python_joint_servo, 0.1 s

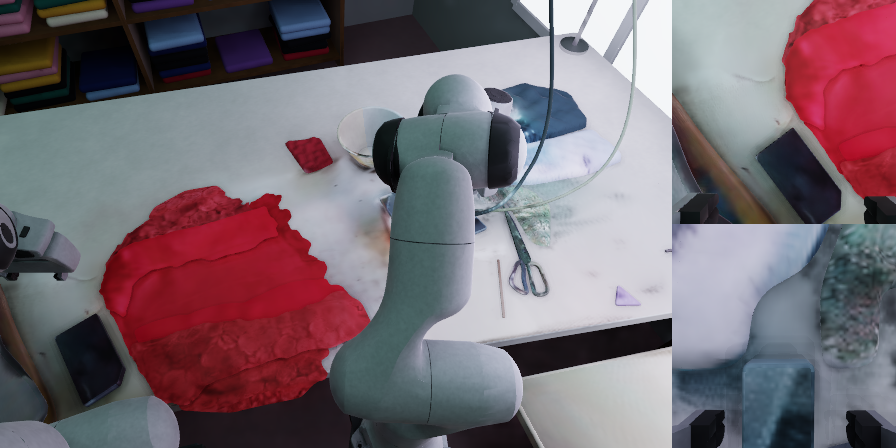R joints -16 50 -20 -94 24 139 81, 564 -600 39, -1 1 -100, -99 -11 1, 70. L joints 7 -15 16 -153 6 138 76, 373 383 235, -1 0 -100, -22 -97 0, 78. Camera -150 -72 979, 56 -13 -82, -22 -97 0
right.servo_j([-0.272, 0.878, -0.345, -1.635, 0.422, 2.425, 1.417])
right.gripper.move(0.070)
left.servo_j([0.129, -0.266, 0.272, -2.670, 0.110, 2.409, 1.319])
left.gripper.move(0.078)

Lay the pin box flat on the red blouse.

right.servo_j([-0.276, 0.920, -0.342, -1.600, 0.428, 2.439, 1.435])
right.gripper.move(0.072)
